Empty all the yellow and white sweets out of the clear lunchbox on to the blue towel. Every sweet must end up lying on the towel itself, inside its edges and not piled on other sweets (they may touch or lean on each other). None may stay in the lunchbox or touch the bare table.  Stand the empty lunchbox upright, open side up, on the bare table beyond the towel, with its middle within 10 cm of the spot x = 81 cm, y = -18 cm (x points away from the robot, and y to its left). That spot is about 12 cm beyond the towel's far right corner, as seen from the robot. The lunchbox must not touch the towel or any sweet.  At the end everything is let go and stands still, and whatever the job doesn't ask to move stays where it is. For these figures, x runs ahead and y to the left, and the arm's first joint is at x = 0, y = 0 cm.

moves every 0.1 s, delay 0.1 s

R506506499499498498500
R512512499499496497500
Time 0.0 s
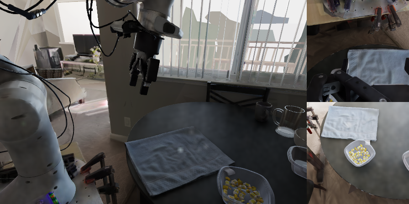C523 R484544375476596487458502591089e393462336

R530530497497490492491
R544545495495485488491
R556559493493481485487
R561566493492478483494
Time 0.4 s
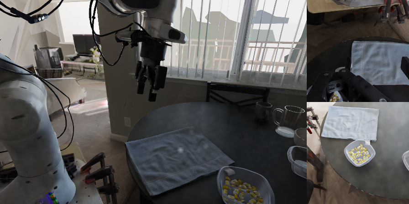C523 R495553374488598482450509586078e397461339

R563569493491477483488
R564569493492476483493
R565568492492476483488
R566568491492477483493
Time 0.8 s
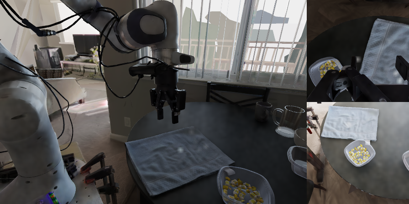C523 R514573373511596474435527571064e409459345

R566568491492477483488
R566569493493478483493
R563567496494480484488
R548552499497486489493
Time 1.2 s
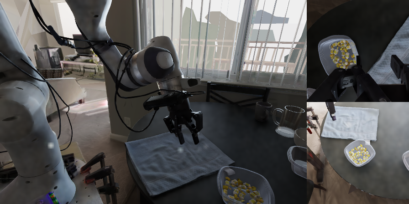C523 R534594369537588470427548549047e430460353

R549548500497487490495
R542534502499490492500
R547536501498489490495
R550541500498488489495
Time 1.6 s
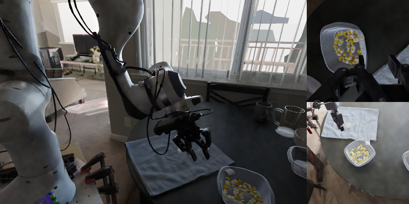C523 R543604368547584472426555539043e446465357

R545538500498489490495
R537534501500491492500
R525523503501495496500
R517512504502497497500
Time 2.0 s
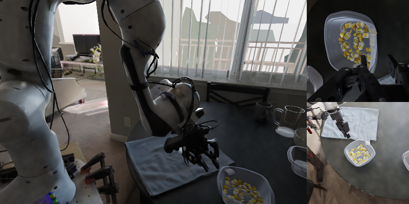C523 R552614367557578474428562529038e458470360

R511503504
R507498504
R505497503
R504498503
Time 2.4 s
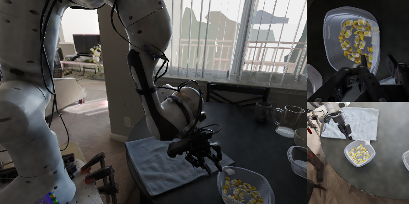C523 R555615368558577475428563529038e461473361

R503498502
R502499500
hold
hold
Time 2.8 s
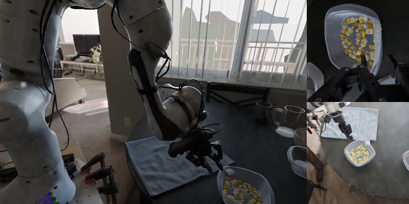C523 R555614368559577476428563529038e461473361

hold
hold
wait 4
R504511498500501500500
R507519496
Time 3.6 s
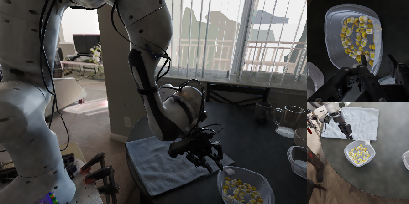C523 R555615368558578476428563530038e462474361

R509524494500502501500
R509521495
R510518496
R511515498
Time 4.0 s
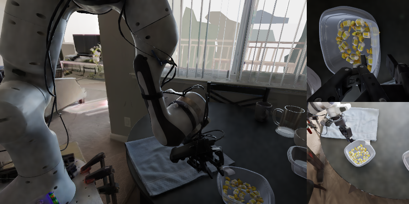C523 R557621366557578476428562531038e466477361

R511512498
R510511498
R509510498
R508510498
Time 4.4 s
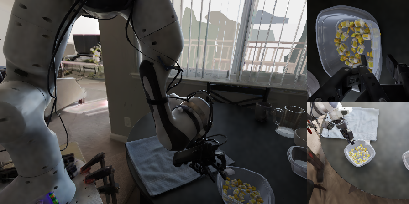C523 R559624365557578475428562531038e469479361

R508509498
R508508498
R506506499
R504504500
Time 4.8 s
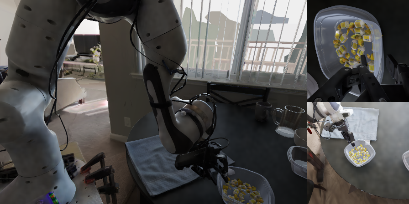C523 R561626365557578475428562531038e471481361

R502502501
hold
hold
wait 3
R500500499499500499462
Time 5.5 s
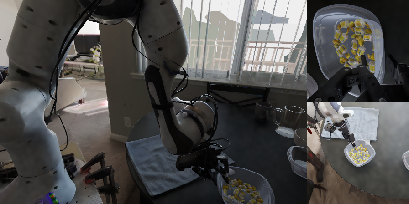C523 R561626365557578476428562531038e472481362

R500500499499500499462
R501500499499500499466
R501500499499500500476
R501499499499500500484
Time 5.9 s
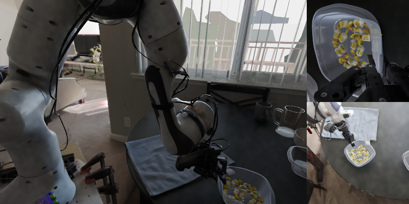C523 R561627365557578476428562531016e472482362

R501499499499500500484
R501499499499500500484
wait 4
R499491500
R497482501
R495469502
R492457503
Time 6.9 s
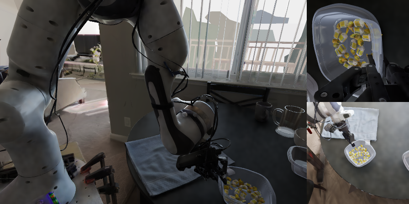C523 R562625365557578475428563530016e470480361

R489462502
R486471501
R485483500
R486491499
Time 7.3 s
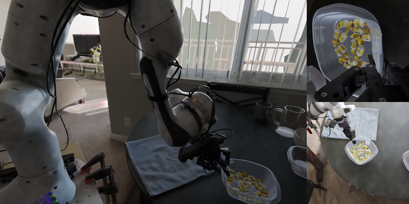C523 R563617366559577474429564530016e467477361

R487494499
R488494500
R490493501
R494493501
